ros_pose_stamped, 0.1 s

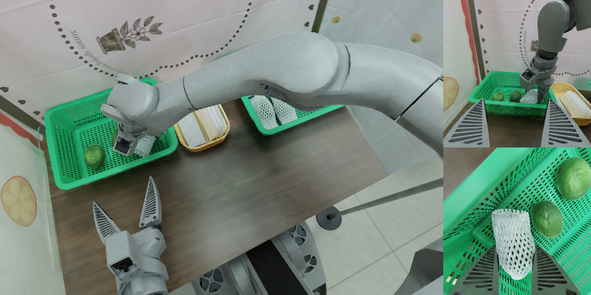R 550 159 49, 29 1 -96, 72 65 22, 71. L 338 249 216, 93 -2 -37, -1 -100 3, 119. Camera 134 108 827, 32 -16 -93, -44 -90 0
right_pose: {position: {x: 0.5502, y: 0.1590, z: 0.0488}, orientation: {x: 0.410, y: 0.900, z: 0.066, w: 0.128}}
right_gripper: {position: 0.0710}
left_pose: {position: {x: 0.3377, y: 0.2495, z: 0.2162}, orientation: {x: 0.828, y: 0.002, z: 0.561, w: 0.016}}
left_gripper: {position: 0.1191}

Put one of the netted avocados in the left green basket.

right_pose: {position: {x: 0.5474, y: 0.1630, z: 0.0409}, orientation: {x: 0.409, y: 0.901, z: 0.069, w: 0.124}}
right_gripper: {position: 0.0665}
